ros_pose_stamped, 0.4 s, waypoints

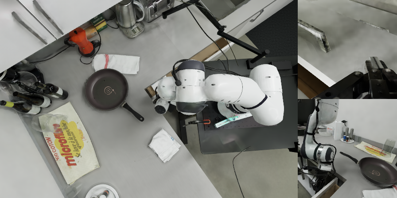R 313 -189 143, -32 -53 -79, 63 50 -60, 0. Camera 500 114 1448, -1 -19 -98, -100 7 0
pose: {position: {x: 0.3130, y: -0.1886, z: 0.1430}, orientation: {x: -0.379, y: -0.865, z: 0.325, w: 0.043}}
gripper: {position: 0.0004}

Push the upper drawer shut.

pose: {position: {x: 0.3678, y: -0.2598, z: 0.1227}, orientation: {x: -0.357, y: -0.847, z: 0.376, w: -0.117}}
gripper: {position: 0.0003}
